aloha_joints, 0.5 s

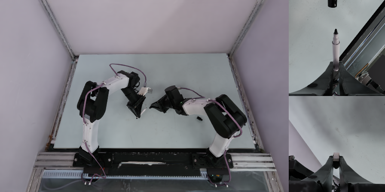R joints 35 101 45 10 -9 85, 307 -17 60, 48 52 -70, -53 -47 -71, 11. L joints -28 120 85 -66 39 15, 234 70 81, -41 -49 -77, -48 -60 64, 8. Camera -178 5 974, 51 3 -86, 1 -100 -3
[-0.492, 2.090, 1.490, -1.160, 0.677, 0.264, 0.08, 0.617, 1.769, 0.788, 0.174, -0.157, 1.480, 0.13]

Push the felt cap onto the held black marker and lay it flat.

[-0.492, 2.089, 1.490, -1.160, 0.677, 0.264, 0.00, 0.618, 1.761, 0.801, 0.221, -0.191, 1.451, 0.00]
